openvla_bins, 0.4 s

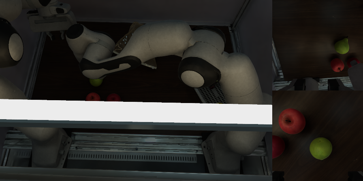R -204 -107 1139, 7 39 92, -65 -68 33, 76. L -357 -241 1096, 9 81 58, 100 -5 -8, 27. Camera 1150, 2 -45 -89

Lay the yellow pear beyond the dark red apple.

218 135 127 105 106 123 252 128 128 128 128 128 128 89
